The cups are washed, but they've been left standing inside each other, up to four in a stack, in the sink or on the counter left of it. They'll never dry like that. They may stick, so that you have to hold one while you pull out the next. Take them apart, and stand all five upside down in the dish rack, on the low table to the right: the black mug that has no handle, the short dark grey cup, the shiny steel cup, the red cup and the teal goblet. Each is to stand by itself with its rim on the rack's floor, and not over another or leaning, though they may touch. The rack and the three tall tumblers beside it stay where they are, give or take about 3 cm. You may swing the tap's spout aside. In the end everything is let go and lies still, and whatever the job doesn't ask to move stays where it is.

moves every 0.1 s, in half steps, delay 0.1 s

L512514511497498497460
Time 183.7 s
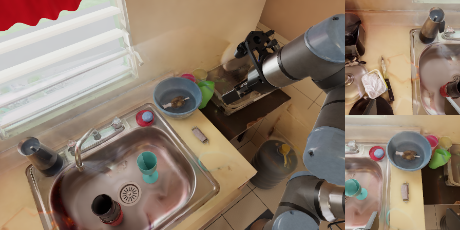C555 R545626357474588539580498559088 L392627251473588539581498559088

L522528520496494495460
L545556541494488490460
L563578557491484486490
L586604574487478482460
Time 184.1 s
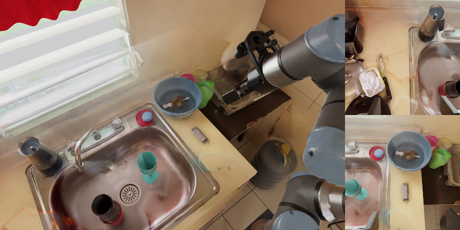C555 R545626357474588539580498559088 L396631254475589537579497562065

L601622590485474479470
L613634598482472476483
L620642603481470474486
L624646607481468474492
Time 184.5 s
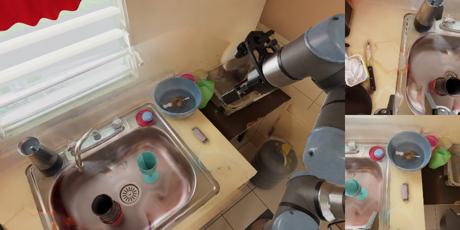C555 R545626357474588539581498559088 L406644264479593530572494569040

L627648608481468474500
L624652605481468474500
L623656603481468474500
L607668590480468473500
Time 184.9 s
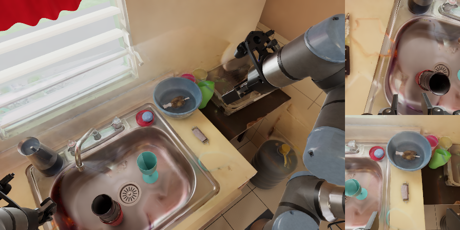C555 R545626357474588539581498559088 L420661277487597520562492578034

L594680578480468473500
L570676556481470474500
L551668539484472477500
L535638523487478482500
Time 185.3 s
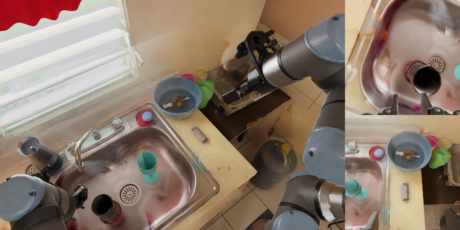C555 R545626357474588539581498559088 L432685287497599510549493587034

L520608512490482485500
L512572505492488491500
L507544502496494495500
L504524502
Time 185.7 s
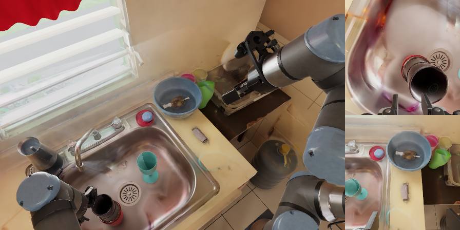C555 R545626357474588539581498559088 L435697288502600506542494590034

L501512502
L501506502
hold
hold
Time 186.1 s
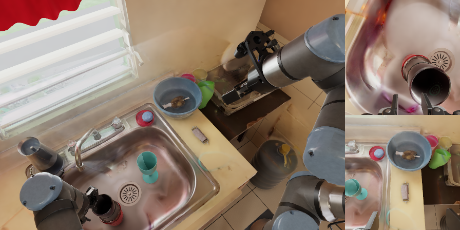C555 R545626357474588539581498559088 L435698288502600506542494591034

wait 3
L500514503
L501530504
L501550507
L502568509
L502572509
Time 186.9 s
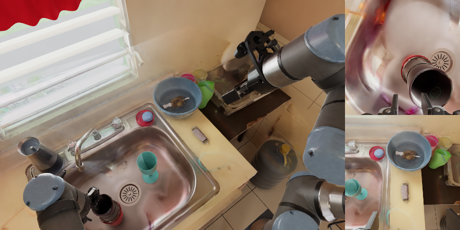C555 R545626357474588539581498559088 L435702289502600506542494591034

L504572507
L502562506
L501554504
L501538502
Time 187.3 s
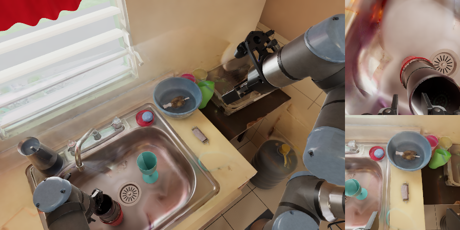C555 R545626357474588539581498559088 L435710290502600506542494591034

L500524500
L500512500
L500506500
hold
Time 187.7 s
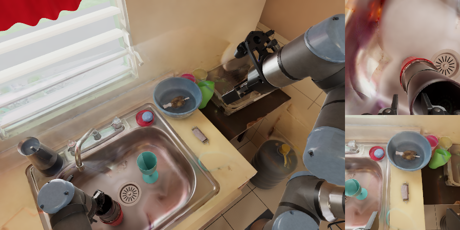C555 R545626357474588539581498559088 L435713290502600506542494591034

hold
hold
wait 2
L500498500500500500466
L500498500500500500466
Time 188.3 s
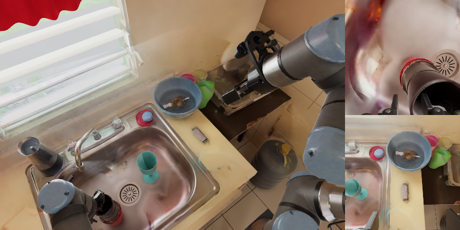C555 R545626357474588539581498559088 L435714290502600506542494591034

L500498500500500500466
hold
L500498500500500500475
L498498501500500500489
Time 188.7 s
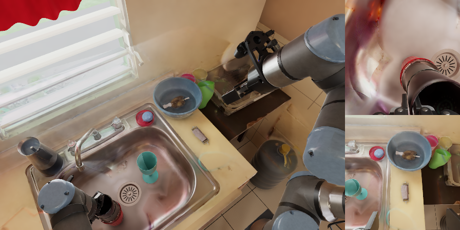C555 R545626357474588539581498559088 L436714290502600506542494591006

L498484501500500500494
L498472501500500500494
L498462501500500500494
L500458500
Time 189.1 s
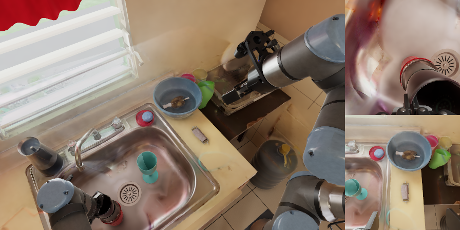C555 R545626357474588539581498559088 L435712290502600505542494591006

L500466500
L500476500
L500486500
L500494500
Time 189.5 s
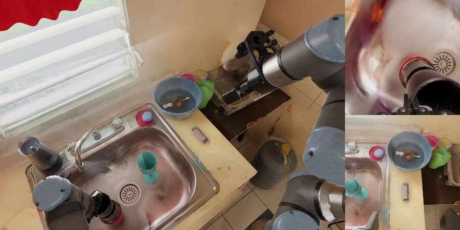C555 R545626357474588539581498559088 L435708290502600505542494591006

hold
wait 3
R495506504489504499500 L500480500
R492512509477510498500 L500460500
R486522517461516497500 L505420506503500497494
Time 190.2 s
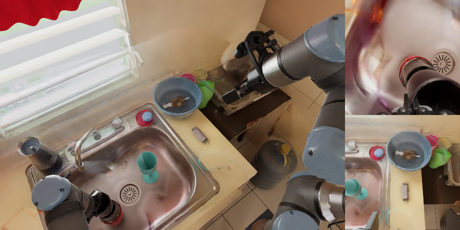C555 R545626357474589538581498559088 L435707290502600505542494591006

R480528522449522496500 L513386513506500498494
R475536529432528494500 L546372542522500489494
R470540533421532493500 L579368569536500483494
R467544538413536492500 L612388599550500476494
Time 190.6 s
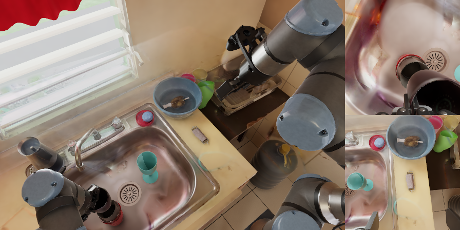C555 R542630360479596519586509550088 L438693293505599511542489590006

R465548540407538492500 L637408620562500471494
R464548541404540492500 L653426635570500468494
R462548542404542492500 L662438641573500465494
R461548543404542492500 L668444644575500465494
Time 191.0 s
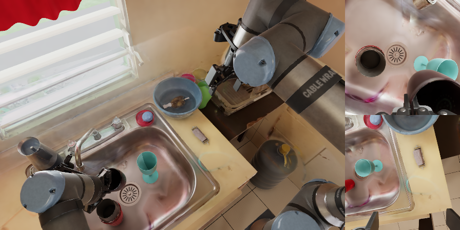C555 R539635364483598488592520533088 L452683306514594532539465585006

R461546543403542490500 L670446644574502464494
R461546543403542490500 L670448644576502463494
R459546545403542490500 L672448643576502463494
R460546546401542491500 L672448640576502463494
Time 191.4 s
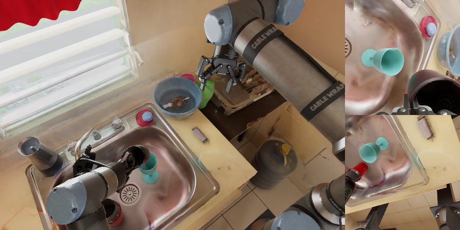C555 R533642369481584449597524504088 L474676327528573563530431566006

R459546548401542491500 L672448640577502464494
R459544548404542492500 L671450636575502465494
R459544548404540492500 L668450635575502465494
R465538542415536493500 L651456618567502468494
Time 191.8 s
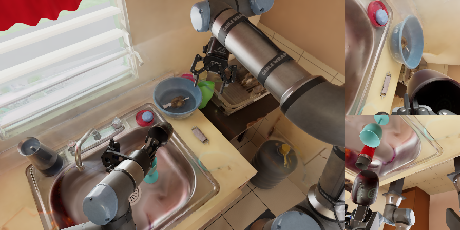C555 R529646373474562426597518481088 L492670343535549580520413544006

R470534539425532492500 L634462604559502471494
R473528533440526493500 L609472583548502476494
R476524528448522494500 L589478569540502479494
R483516520463516497500 L561486545528500487494
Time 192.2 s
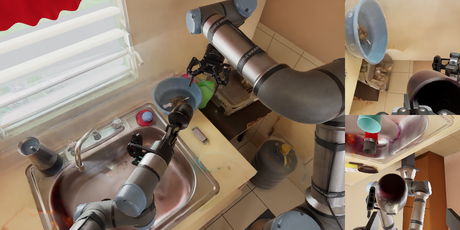C555 R525651378464534413593505463088 L510665357541520589508402518006

R489512515477510498500 L539492528516500491494
R494506508487506500500 L521496516509500495494
R497504505494504500500 L509500508
L504502505
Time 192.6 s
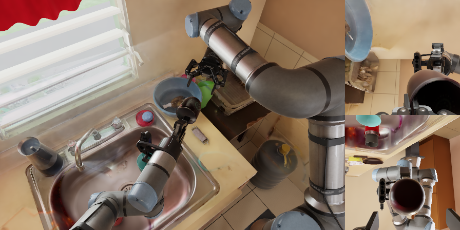C555 R523652380460526412591500459088 L514663361541512590505401511006

hold
hold
hold
hold
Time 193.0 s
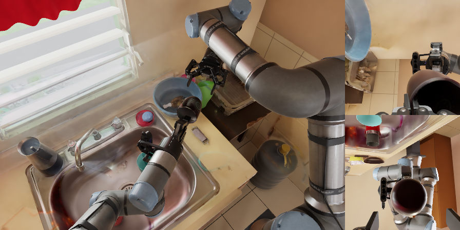C555 R523652380460526412591500458088 L514664361541511590505401510006

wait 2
R493506485
R484512469498498501500
R475518445
R466520429
R464522423
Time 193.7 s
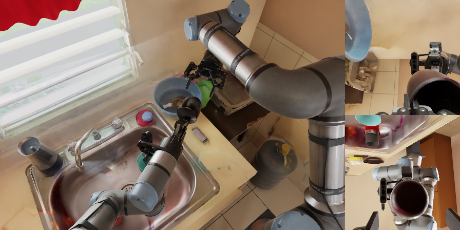C555 R521654376460525412591500458088 L514664361541511590505401511006

R464522420
R468520428
R473516437
R480510454
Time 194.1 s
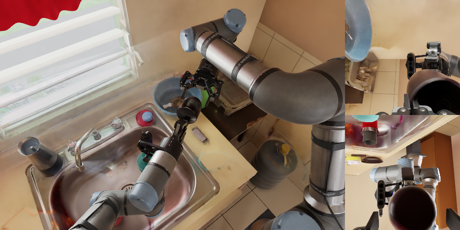C555 R517657367460525412591500459088 L514664361541512590505401511006

R488506471
R493502482
R497500490
R498500494
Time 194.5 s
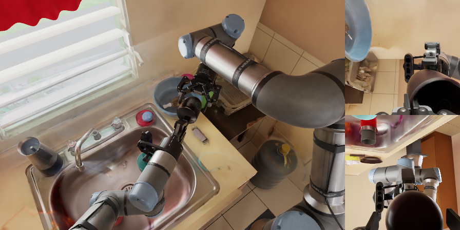C555 R516658364460525412591500459088 L514664361541511590505401511006

hold
hold
hold
R500498500500500500460
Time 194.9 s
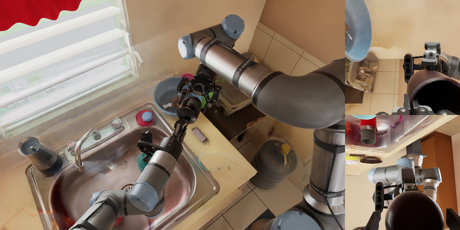C555 R515658363460525412591500459088 L514664361541511590505401511006

R500500500500500500460
R500500500500500500460
hold
R500500500500500500460
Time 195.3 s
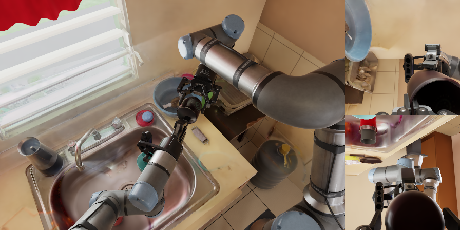C555 R515658363460525412591500459070 L514664361541511590505401510006

R500500500500500500460
R500500500500500500460
R500500500500500500460
L502500499500500500528
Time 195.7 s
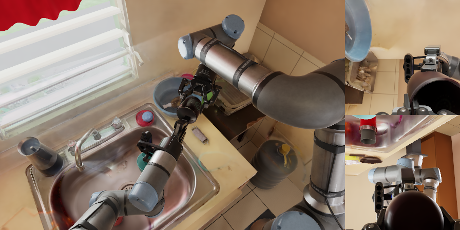C555 R515658363460525412591500459070 L514664361541511590505401510006

L502500499500500500528
L500500497500500500528
L500500497500500500528
R518508521511496501490 L490498479500500500522
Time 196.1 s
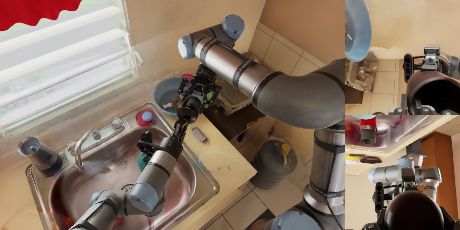C555 R515658363460525412591500459070 L514664361541511590505401510026

R536518543523492502490 L482496463500500500508
R565530574538484502490 L461494426496498501500
R584540600551480504490 L442494397494498502500
R608552629565474506490 L412512373478494505500
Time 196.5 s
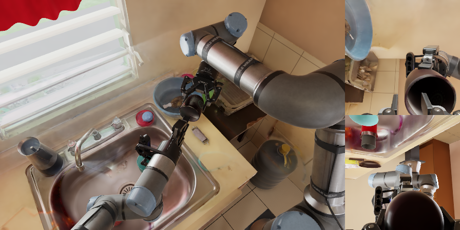C555 R519659367463532413592504462070 L512663357541512590505401511034

R626560650576468507490 L389528358465490508500
R640566667585466507490 L366550356447486511500
R646568678589462506490 L354566357435484513500
R651570684592462507490 L346578357426482515500
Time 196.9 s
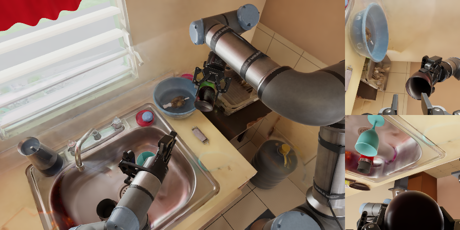C555 R535667386473559424596518479070 L498666339536528589508404527034

R654570687593462508490 L341584357423480515500
R655568688593462508490 L341588357422480516500
R657564690595462507490 L339588355420480517500
R655566688595462507490 L338588354419480516500
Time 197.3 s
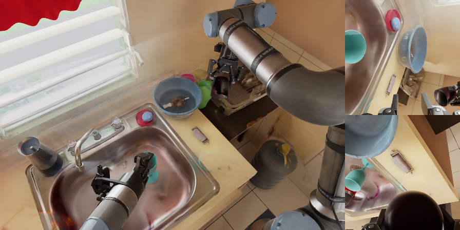C555 R554676409480583448597525503070 L478676323526557578510418556034

R655564688595462507490 L340588352419480516500
R655564688595460507490 L341590354418480517500
R657562687595460507490 L342590356418478517500
R654560684592462507490 L355610368413478518500
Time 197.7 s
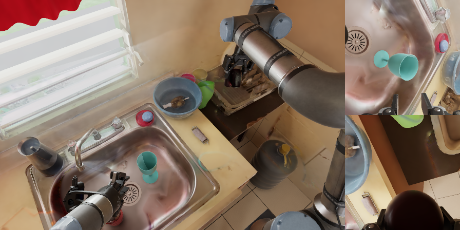C555 R572685432483597482593522529070 L459687306515581556509442581034

R653560680592462507490 L370630379410478518500
R638554661583466506490 L402640408418480517500
R624550641572470505490 L429646431425482516500
R603542617561474504490 L456624456441486513500
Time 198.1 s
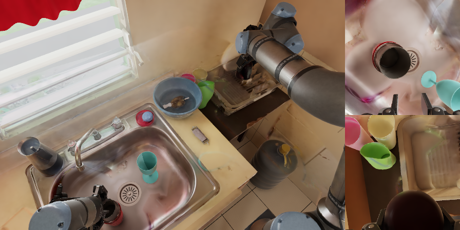C555 R589691453479597515587511549070 L444702293505597525504475597034

R586536600552478503490 L475604474454488510500
R561526569535486502490 L486570486470492507500
R540518545524490501490 L494544492483496504500
R523512525513496500490 L496524495490498503500
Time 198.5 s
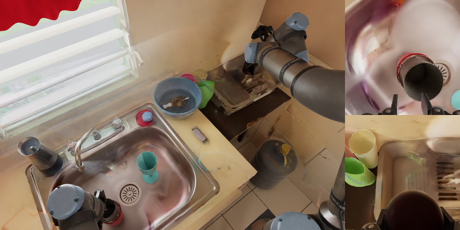C555 R598695464476592532582501557070 L441714290500600507500493600034

R513508513506498500490 L499512498
R507506505 L499506498
R504504502
hold
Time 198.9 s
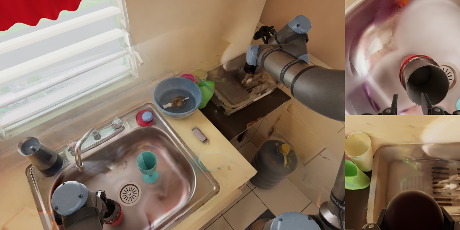C555 R600696465476591534582500558070 L441715290499600505500495600034

hold
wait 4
R501508520 L494510500
R504518539 L489520499
R509538576 L487536500
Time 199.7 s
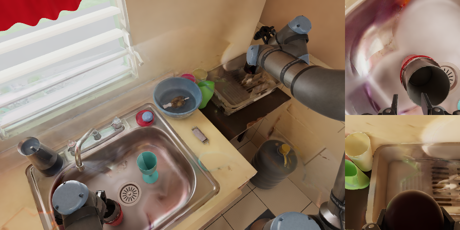C555 R600696466476591534582500558070 L440716289499600505500495600034

R515556608 L487550500
R519574641 L490556501
R524586665 L494558502
R525596683 L497552500
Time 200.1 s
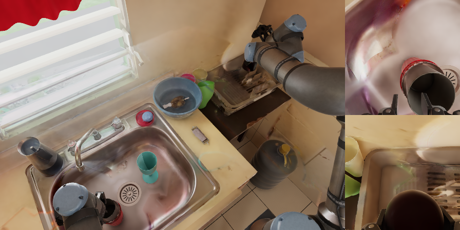C555 R602703480476591534582500558070 L439722290499600505500495600034

R527602691 L500544500
R526616687 L500532500
R525628680 L500520500
R522654648 L500512500
